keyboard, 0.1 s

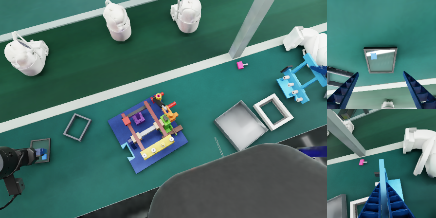R 550 709 409, -41 68 61, 91 26 32, 10. L -480 817 120, -3 96 26, -99 1 -13, 91. Camera 878, 0 94 33, 100 0 0

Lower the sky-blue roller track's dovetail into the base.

R> x10
